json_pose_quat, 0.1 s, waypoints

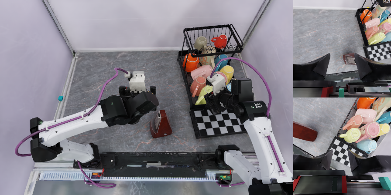R 226 -252 207, 62 34 -71, 58 -81 12, 58. L 209 67 278, 85 -11 -52, -7 -99 9, 87. Camera -171 20 942, 50 3 -87, 1 -100 -3
{"right": {"position": [0.226, -0.252, 0.207], "rotation": [0.065, -0.872, -0.304, -0.378], "gripper": 0.058}, "left": {"position": [0.209, 0.067, 0.278], "rotation": [0.056, 0.870, -0.011, 0.489], "gripper": 0.087}}

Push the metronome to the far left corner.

{"right": {"position": [0.229, -0.298, 0.195], "rotation": [0.019, -0.855, -0.398, -0.333], "gripper": 0.050}, "left": {"position": [0.207, 0.051, 0.270], "rotation": [0.009, 0.844, 0.030, 0.536]}}
